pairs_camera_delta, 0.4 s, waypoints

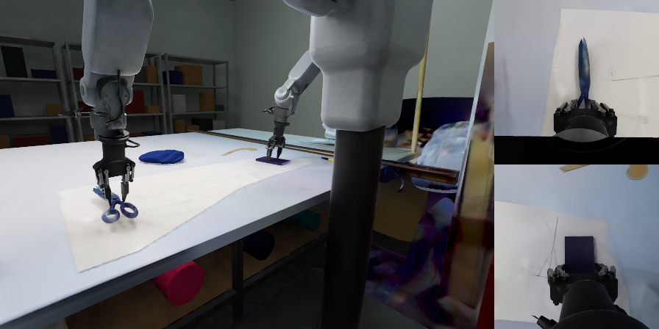R 129 -27 1266, -15 92 36, 65 -18 74, 80. L -345 97 678, -14 92 37, 70 -17 69, 34. Camera 297, 0 -97 -24

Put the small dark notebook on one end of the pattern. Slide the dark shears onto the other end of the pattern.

R: position x=-3 y=+0 z=+1 rotation rx=+0.0 ry=+0.1 rz=+0.1 grip=+9 | L: position x=-3 y=+19 z=+7 rotation rx=-0.1 ry=+0.3 rz=+0.2 grip=-34
